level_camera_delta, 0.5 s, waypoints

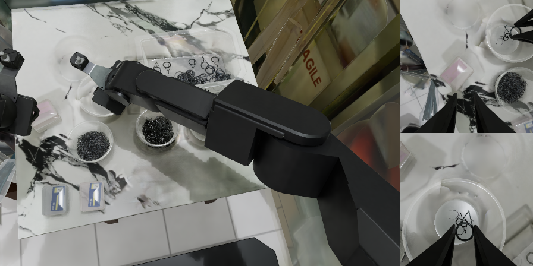R -144 673 349, -39 87 31, 44 -12 89, 24. L -279 600 260, 9 91 41, 97 0 -22, 22. Camera 718, 10 93 35, 99 -10 0

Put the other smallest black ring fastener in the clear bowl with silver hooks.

R499499500500500500515 L500500500500500500499
